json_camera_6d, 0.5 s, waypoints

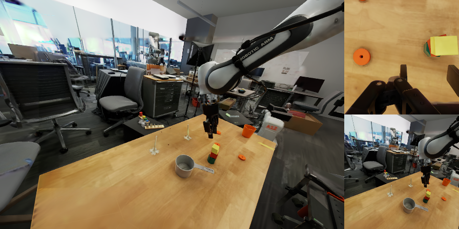R 213 104 562, 18 96 23, -64 29 -71, 56. Camera 452, 12 -89 -44
{"arm": {"position": [0.213, 0.104, 0.562], "rotation": [0.752, 0.024, -0.659, -0.635, 0.292, -0.715], "gripper": 0.056}}

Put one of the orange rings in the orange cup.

{"arm": {"position": [0.297, 0.159, 0.678], "rotation": [0.628, 0.404, -0.665, -0.770, 0.194, -0.608], "gripper": 0.056}}
